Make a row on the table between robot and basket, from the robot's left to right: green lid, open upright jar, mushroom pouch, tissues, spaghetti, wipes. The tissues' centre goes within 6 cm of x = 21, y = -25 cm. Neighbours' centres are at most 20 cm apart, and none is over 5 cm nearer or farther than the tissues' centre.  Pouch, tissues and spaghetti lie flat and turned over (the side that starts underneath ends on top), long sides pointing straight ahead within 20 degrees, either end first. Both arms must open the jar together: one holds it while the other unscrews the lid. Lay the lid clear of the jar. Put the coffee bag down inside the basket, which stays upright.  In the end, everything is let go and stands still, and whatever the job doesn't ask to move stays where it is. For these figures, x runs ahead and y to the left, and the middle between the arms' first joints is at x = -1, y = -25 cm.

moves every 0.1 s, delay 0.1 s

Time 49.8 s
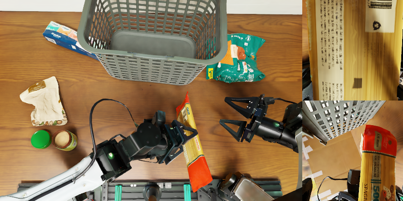C571 R559646293418529549511592464098 L536653273588545517535417543079

R525517512500506499500 L509511502500507510490
R529517514500507499500 L511512501499508511490
R534521517499508499500 L513514502498508513490
R525518511498506500500 L509511500499507509490
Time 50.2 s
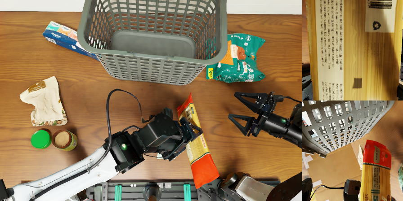C571 R567650298422531554512593464098 L539656275583555513545422543079

R525517510498505500500 L509510500499507509490
R529518512498506500500 L510511500498508511490
R535521515499507500500 L512514501497509513490
R526518510499505501500 L509511500498508510490
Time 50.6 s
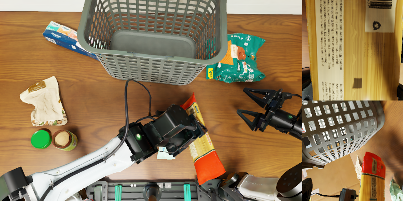C571 R579656305427533560513593465098 L543660277574567508558430542079

R526518509499505501500 L508510499498508510490
R530519511499505501500 L508511499498508511490
R535521513500506500500 L509513501497508513490
R526518508499504501500 L506512500498507510490
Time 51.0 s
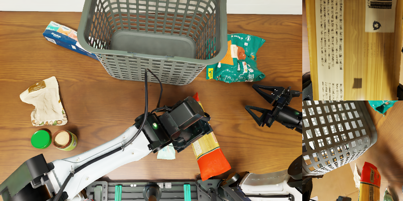C571 R589661310431534564513593465098 L546663279566575502568439540079

R526517507499504501500 L505512501498507511490
R530518509500504500500 L504513501497507513490
R536521511500504500500 L506515503497507515490
R527519506500503500500 L504513502498506511490
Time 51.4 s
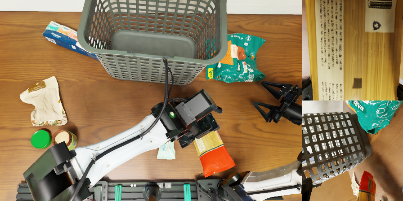C571 R597664314433535566514593465098 L549665281557582498576448539079

R527519506500503500500 L504514501499506512490
R530519508501503499500 L503515500499506514490
R536522511501503499500 L506519501499507515490
R527520506 L503518499499506512490
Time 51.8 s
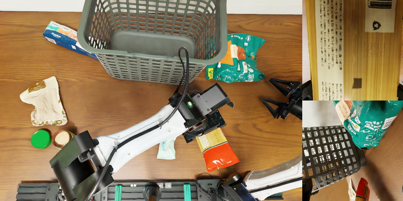C571 R608668319436536568516593466098 L552668284546588495584458536079

R525521507501502500500 L501520498500505513490
R528521510503501499500 L500521497501505516490
R533523513503501499500 L503523498502505517490
R525521508502501500500 L501522497501505514490
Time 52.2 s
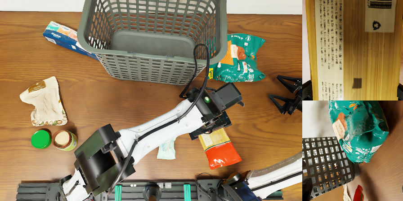C571 R620673326439537570521593470098 L556672285534594495590469531079

R506521513502501500500 L497526498504504516490
R491521521503501500500 L494529499507504519490
R484519517500501504500 L494527499507504518490
R477515504494500512500 L492529498510504519490
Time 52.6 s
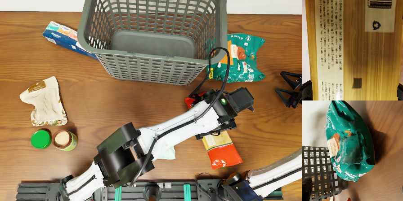C571 R624678334443537573532592478098 L560679286522598499594479525079

R485509496494501512500 L489530498512505521490
R491507493496502509500 L484531498516506523490
R492507493497502509500 L478529499517507524490
R492508492497501508500 L477521500513506519490
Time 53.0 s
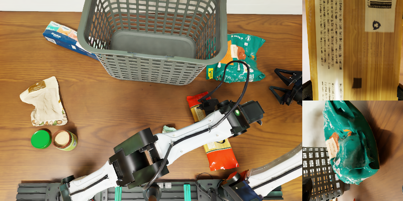C571 R622678335442537572529593476098 L561684285510599510598489519079

R492507492497501508500 L479518503508503514490
R494506494498501506500 L479517504505501511490
R496505495498501504500 L479520503503500511490
R498503496499500503500 L478523501502500511490
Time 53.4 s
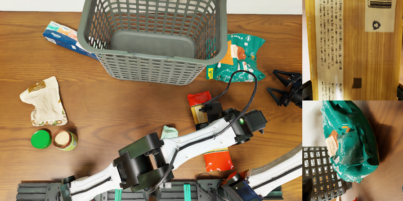C571 R620679334440536572524593474098 L561687285505598517599492514079

R500501498 L476526499501500512490
R502501499 L475528499501500512490
R503502500 L475528498501500513490
R502502500 L474526497500500513490
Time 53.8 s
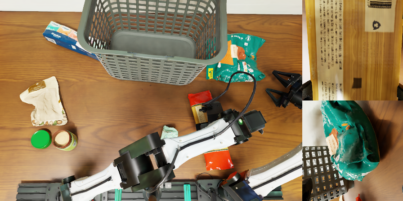C571 R619680333440535572522594473098 L561688286506598520599491514079

R501501501 L475524496499500513490
L475523495499500512490
L475523495499500512490
L475523495499500512490
